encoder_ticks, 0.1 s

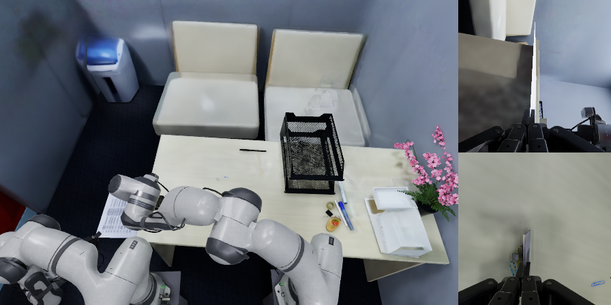R joints 70 49 -8 -78 -11 109 49, 350 249 59, 13 -39 -91, 28 -87 41, 3. L joints 69 74 15 -100 -67 68 79, 258 586 -52, 76 -63 12, 2 21 98, 2. Camera -143 -1 1271, 54 -3 -84, -2 -100 2
2840,2604,1955,1159,1927,3291,2611,3,2835,2887,2223,913,1283,2818,2943,2

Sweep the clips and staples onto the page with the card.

2843,2654,1961,1250,1946,3245,2629,0,2833,2886,2223,909,1286,2817,2945,0
